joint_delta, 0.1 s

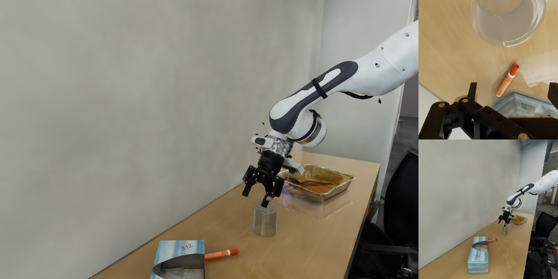R joints -13 20 10 -116 38 138 -99, 637 41 130, 19 45 -87, -91 41 1, 89. Camera 309 771 518, 55 -80 -23, -82 -57 0

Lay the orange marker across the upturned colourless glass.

R591508468508371542701500
